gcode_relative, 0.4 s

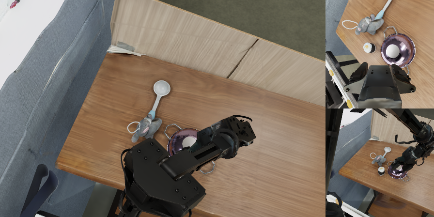R 293 -85 72, -13 51 -85, 59 -65 -48, 55. Camera 4 -121 894, 41 14 -90, 33 -94 0

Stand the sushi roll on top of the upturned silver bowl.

G91 G1 X-3.8 Y48.2 Z-0.7 A-23.8 B-1.9 C-8.7 S56.0
